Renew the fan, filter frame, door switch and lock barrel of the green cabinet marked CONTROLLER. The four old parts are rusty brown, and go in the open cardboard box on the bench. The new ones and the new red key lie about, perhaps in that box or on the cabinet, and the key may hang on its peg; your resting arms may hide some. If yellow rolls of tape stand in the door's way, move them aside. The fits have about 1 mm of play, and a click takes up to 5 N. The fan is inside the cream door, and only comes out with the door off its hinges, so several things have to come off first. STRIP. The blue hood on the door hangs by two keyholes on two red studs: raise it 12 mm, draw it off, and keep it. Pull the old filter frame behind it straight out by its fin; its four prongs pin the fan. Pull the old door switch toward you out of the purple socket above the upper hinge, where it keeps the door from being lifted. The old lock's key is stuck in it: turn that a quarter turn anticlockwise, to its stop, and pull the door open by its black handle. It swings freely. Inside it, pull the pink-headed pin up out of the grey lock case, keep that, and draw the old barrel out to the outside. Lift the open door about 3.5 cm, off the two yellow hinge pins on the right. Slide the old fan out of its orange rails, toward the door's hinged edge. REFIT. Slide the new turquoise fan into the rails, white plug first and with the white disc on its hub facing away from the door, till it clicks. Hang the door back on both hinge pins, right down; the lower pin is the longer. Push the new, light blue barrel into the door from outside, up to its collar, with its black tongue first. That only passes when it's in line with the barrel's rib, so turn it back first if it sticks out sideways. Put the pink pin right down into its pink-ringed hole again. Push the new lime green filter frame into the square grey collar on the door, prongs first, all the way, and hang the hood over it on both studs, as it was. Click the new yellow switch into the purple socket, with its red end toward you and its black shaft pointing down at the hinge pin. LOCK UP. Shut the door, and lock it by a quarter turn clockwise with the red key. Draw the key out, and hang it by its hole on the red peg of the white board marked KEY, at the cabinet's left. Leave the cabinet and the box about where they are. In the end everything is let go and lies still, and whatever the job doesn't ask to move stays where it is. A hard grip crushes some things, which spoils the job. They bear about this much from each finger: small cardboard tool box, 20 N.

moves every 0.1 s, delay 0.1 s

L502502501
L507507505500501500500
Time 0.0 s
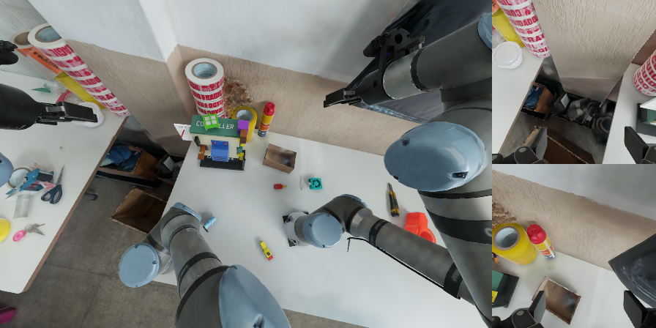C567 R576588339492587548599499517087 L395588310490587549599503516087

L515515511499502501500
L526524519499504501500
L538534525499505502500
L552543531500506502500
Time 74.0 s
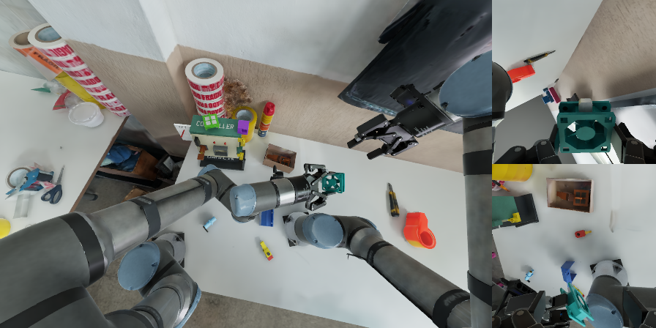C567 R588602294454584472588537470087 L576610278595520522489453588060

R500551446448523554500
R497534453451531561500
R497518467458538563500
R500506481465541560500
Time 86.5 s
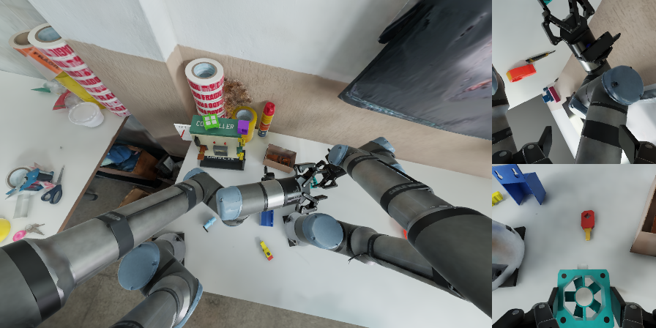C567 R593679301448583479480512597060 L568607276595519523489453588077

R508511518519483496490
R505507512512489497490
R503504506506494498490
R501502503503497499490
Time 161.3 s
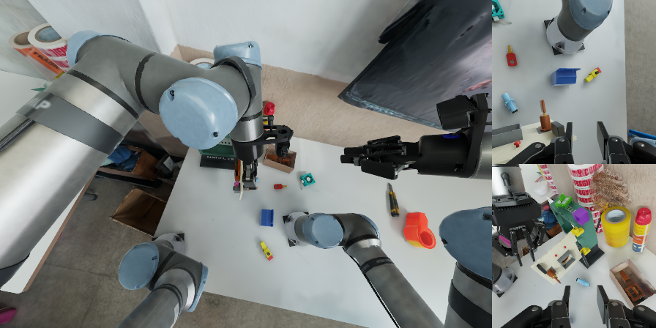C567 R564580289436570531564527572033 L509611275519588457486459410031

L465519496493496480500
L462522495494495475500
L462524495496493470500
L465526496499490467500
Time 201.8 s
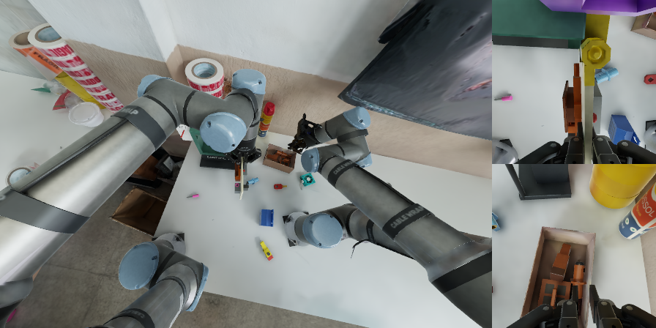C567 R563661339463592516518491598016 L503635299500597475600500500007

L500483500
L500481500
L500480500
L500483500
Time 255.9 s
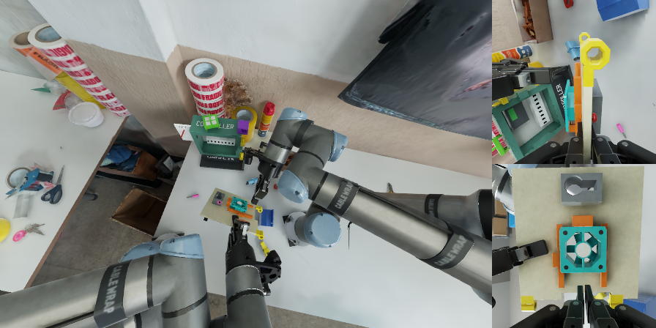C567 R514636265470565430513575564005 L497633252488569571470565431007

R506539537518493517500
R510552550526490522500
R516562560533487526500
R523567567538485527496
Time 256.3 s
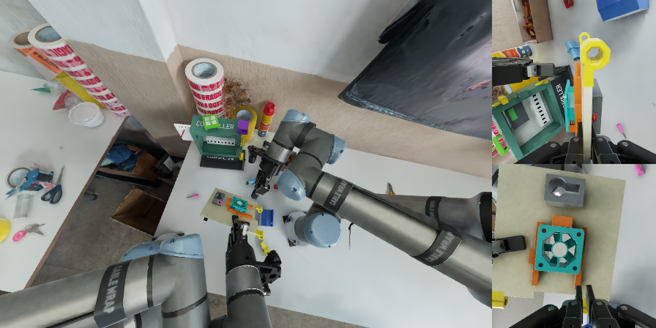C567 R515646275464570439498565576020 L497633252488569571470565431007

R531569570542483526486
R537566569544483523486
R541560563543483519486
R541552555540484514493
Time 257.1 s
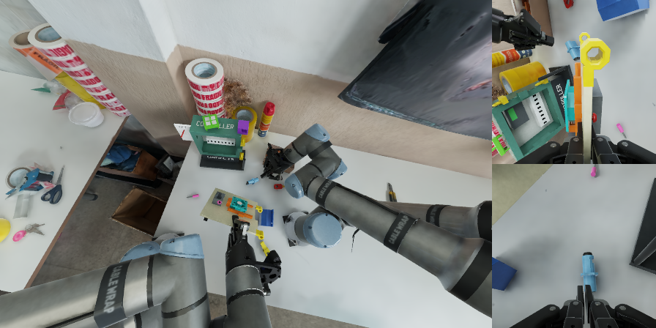C567 R530672302450583476464505593005 L497633252488569571470565431007

R506506505505498501500
R503503502
R502502501
hold
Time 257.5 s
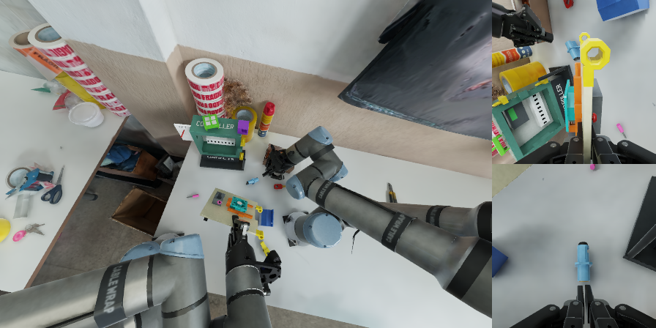C567 R532673303449584479462500593005 L497633252488569571470565431007

hold
hold
hold
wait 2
R496505499500500500540
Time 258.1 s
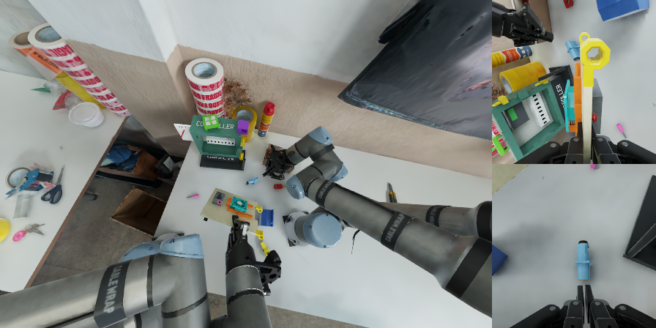C567 R532673303449584479462500593005 L497633252488569571470565431007

R493510499499500500540
R493510499499500500540
R491513498499500500540
R490515498499501500531
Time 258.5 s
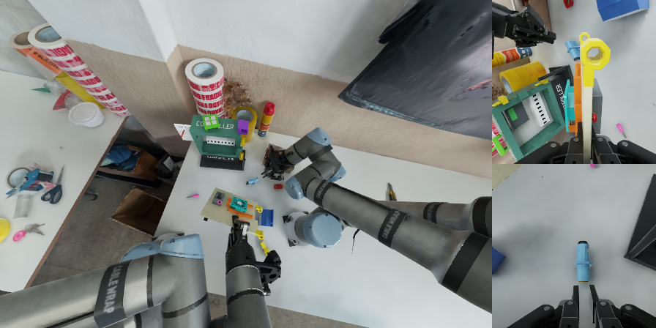C567 R531675303450584479462501593030 L497633252488569571470565431007

R488517497500501501515
R490514498
R489515497
R489515497
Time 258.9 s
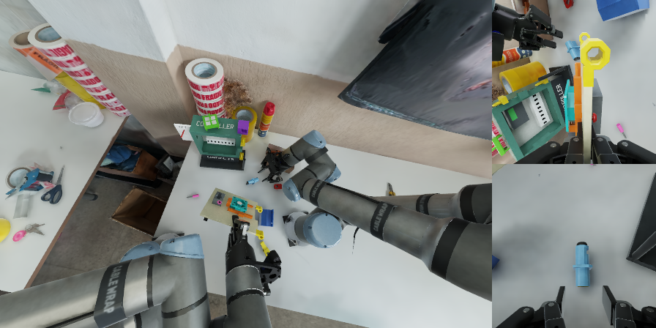C567 R528679303449583479463501593045 L497633252488569571470566431007

R490515496
R490516496
R490516496
R492513497
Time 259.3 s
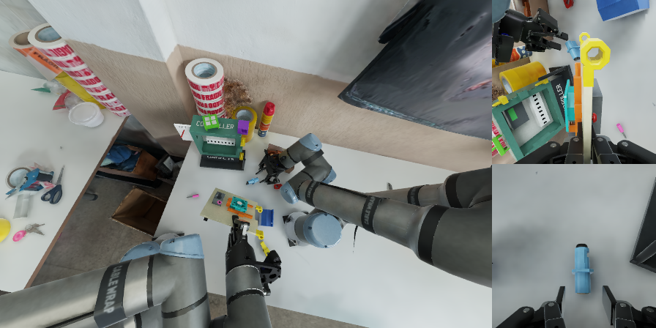C567 R526683302449583479463501593045 L497633252488569571470566431007

R492512497
R493511497
R494509497
R495508498
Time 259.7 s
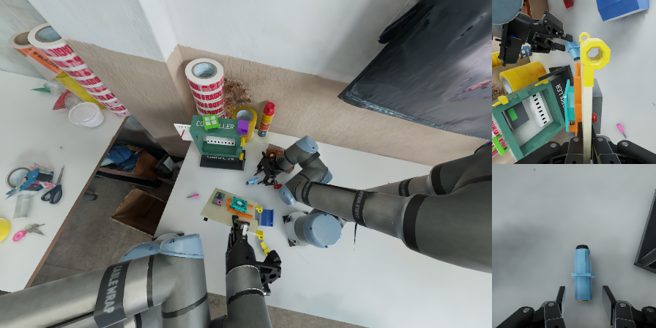C567 R524686301449583479463501593045 L497633252488569571470566431007

R496505498
R497503499
R498502499500500500460
R499501500500500500460
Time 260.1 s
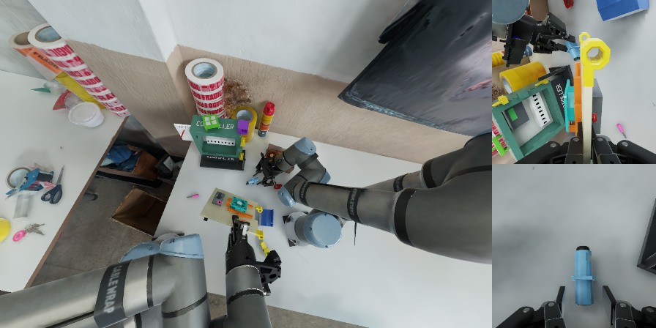C567 R523687301449583479463501593045 L497633252488569571470566431007

R499500500500500500460
hold
R500500500500500500463
R500500500500500500479
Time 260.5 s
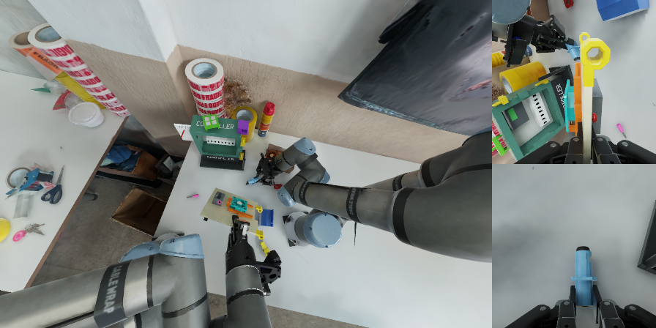C567 R523687301449583479463501593021 L497633252488569571470566431007

R500500500500500500479
R500500500500500500479
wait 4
R500495501
R499490501
R499485501
R499480502
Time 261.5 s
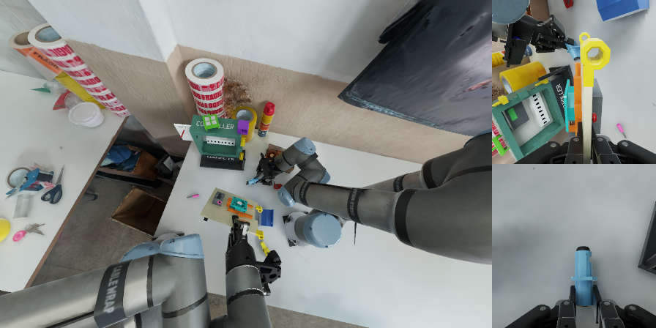C567 R523686301449583479463501593021 L497633252488569571470566431007

R499481501
R499482501
R500482501
R500486501
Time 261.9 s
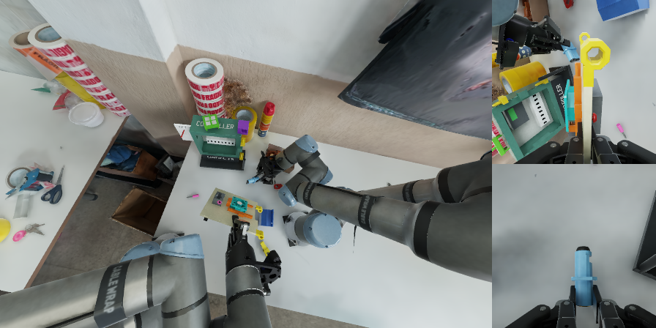C567 R523682301449583479463501593021 L497633252488569571470566431007

R500490501
R499494501
R499496501
R499498501
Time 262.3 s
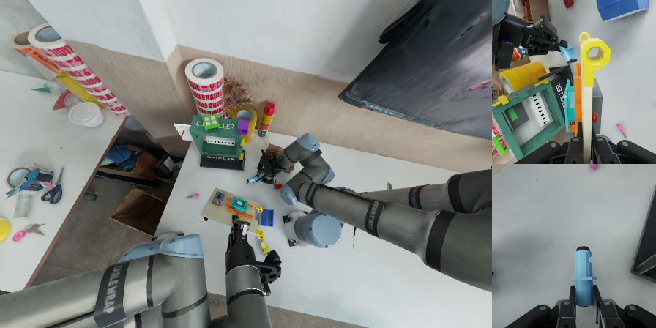C567 R523679301449583479463501593021 L497633252488569571470566431007

hold
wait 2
L500501501499498499492
L498504504496493497492
L496509508493484494492
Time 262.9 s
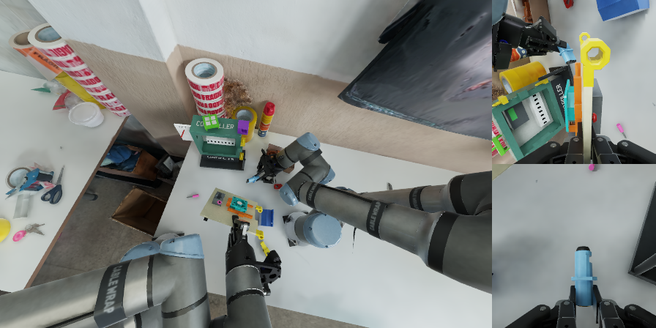C567 R523679301449583479463500593021 L497633252488570571471565430007

L494514513488474490492
L492519517484463486492
L490522521480452482492
L488523523478442479492
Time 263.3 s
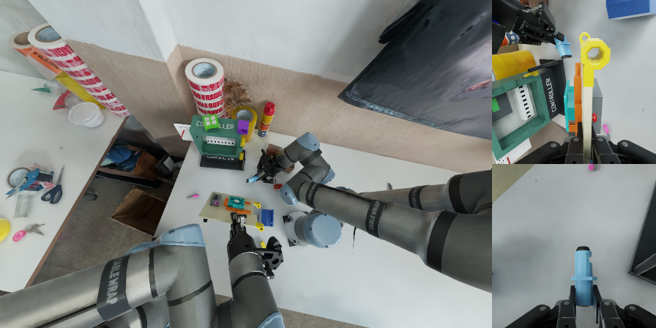C567 R523679301449583479463500593021 L496637256479578559494559420007

L488521524476433477492
L490517525475424476492
L493511527475418475492
L497504529475413476492
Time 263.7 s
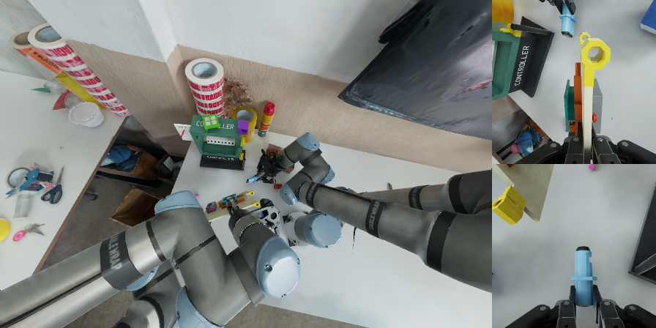C567 R523679301449583479463501593021 L493642261472592527551538423007

L500496533475410477492
L503489537476410478492
L505482541476413480492
L506476545477418482492
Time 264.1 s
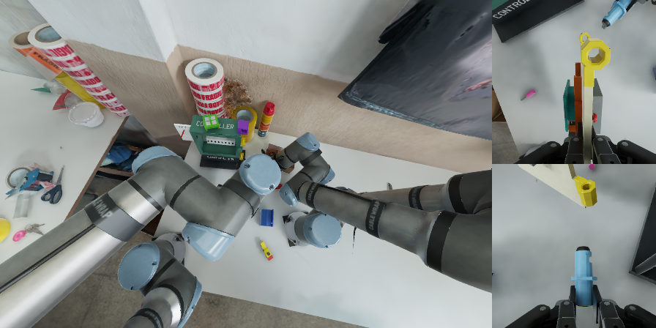C567 R523679301449583479463501593021 L492641269485598489596512475007

L506473546479425484492
L504473545481435486492
L503475540484447489492
L501481531488461492492
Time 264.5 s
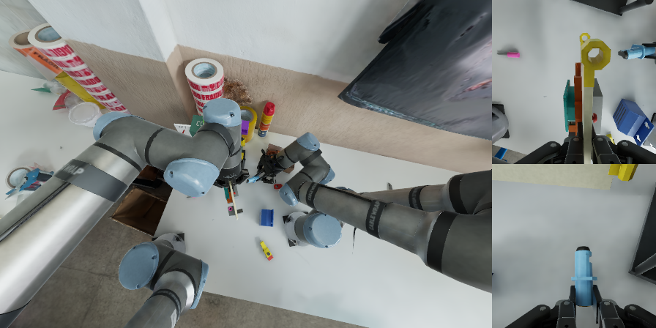C567 R523679301449583479463501593021 L493635280511595471594500534007

L500487521492475495492
L500492512496486497492
L500496507498493498492
L500498503499496499492
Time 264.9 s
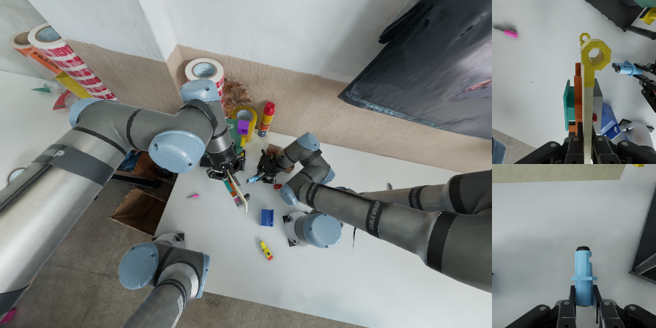C567 R523679301449583479463501593021 L493632285521593469585498553007

L500499502
hold
hold
R499498500
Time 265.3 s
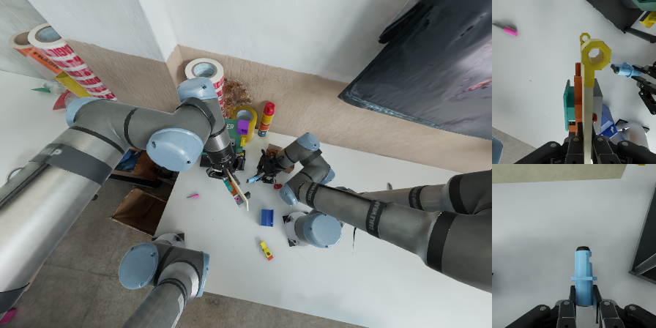C567 R523679301449583479463501593021 L493632285522592469584498554007

R497494499500498499490
R494487497499497497490
R491478495499496496490
R489469491499495494490
